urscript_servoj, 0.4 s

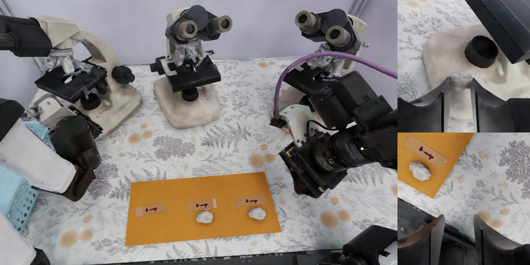R joints 26 54 46 -60 -4 -9, 154 -224 129, 31 22 -93, 59 -81 1, 39. L joints -16 106 21 76 -44 -27, 393 308 88, 88 47 -9, 47 -81 34, 24. Camera -47 -2 571, 61 -2 -79, -5 -100 -1
servoj([0.4468, 0.9493, 0.7953, -1.0492, -0.0648, -0.1658]) # right
rq_move(142) # right
servoj([-0.2877, 1.8548, 0.3745, 1.3263, -0.7668, -0.4795]) # left
rq_move(186) # left

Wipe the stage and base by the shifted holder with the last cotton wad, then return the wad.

rq_move(141) # right
servoj([-0.2642, 1.9821, 0.3957, 1.4519, -0.7382, -0.4729]) # left
rq_move(255) # left
